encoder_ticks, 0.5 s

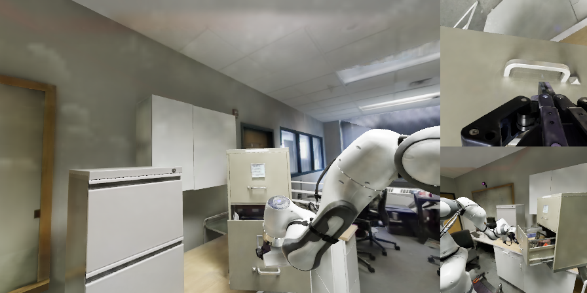R joints -33 -14 19 -149 -37 161 60, 508 -142 272, 39 -37 -85, 66 75 -3, 0. Camera 48 516 704, 75 -65 8, -65 -76 -3
1667,1889,2267,351,1625,3880,2727,0

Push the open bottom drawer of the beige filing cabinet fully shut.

1609,1940,2302,403,1537,3892,2834,0
